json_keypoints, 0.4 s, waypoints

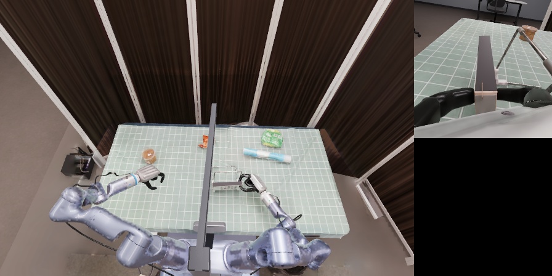R 378 -149 100, -6 96 -28, 99 10 13, 17, tips 5 103 104, -6 122 135, -12 84 79, -28 86 69, -45 90 61. L 336 274 157, -29 -41 -87, 82 -57 -1, 33, tips -6 95 117, 11 125 142, 15 85 84, 32 86 77, 52 89 73. Camera -123 -15 1269, 56 4 -82, 5 -100 -2
{"right": {"points": [385.2, -264.2, 133.2, 360.1, -151.0, 97.4, 396.6, -147.4, 102.2], "thumb": [5.4, 102.5, 103.5], "index": [-6.5, 122.1, 135.4], "middle": [-11.6, 84.0, 78.9], "ring": [-27.5, 85.8, 69.3], "little": [-44.7, 89.7, 60.9]}, "left": {"points": [371.0, 322.8, 260.8, 358.2, 258.8, 156.6, 314.5, 288.8, 157.1], "thumb": [-5.6, 95.1, 116.8], "index": [11.3, 125.0, 142.2], "middle": [15.4, 84.7, 83.5], "ring": [32.0, 85.6, 77.3], "little": [51.5, 88.9, 73.5]}}

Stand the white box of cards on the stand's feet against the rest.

{"right": {"points": [385.4, -263.8, 132.1, 355.7, -151.0, 95.9, 400.5, -146.6, 101.4], "thumb": [5.1, 101.9, 105.4], "index": [-6.5, 121.9, 135.3]}, "left": {"points": [370.8, 322.9, 260.4, 360.0, 257.5, 156.3, 312.5, 290.1, 156.7], "thumb": [-5.8, 95.9, 115.3], "index": [11.3, 123.5, 141.9]}}
